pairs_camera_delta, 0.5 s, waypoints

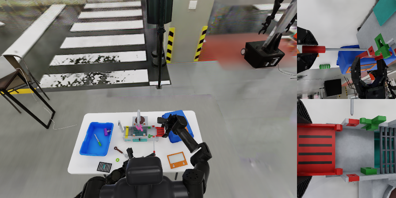R 126 307 1324, -36 61 71, -2 -77 64, 90. L 39 453 1170, 74 -14 65, 48 -57 -67, 15. Camera 1304, -2 -64 -77

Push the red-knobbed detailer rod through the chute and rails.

R: position x=-5 y=-2 z=-1 rotation rx=-3.5 ry=+0.4 rz=-0.6 grip=-41 | L: position x=-1 y=-6 z=+3 rotation rx=+0.2 ry=-0.2 rz=+0.0 grip=-15
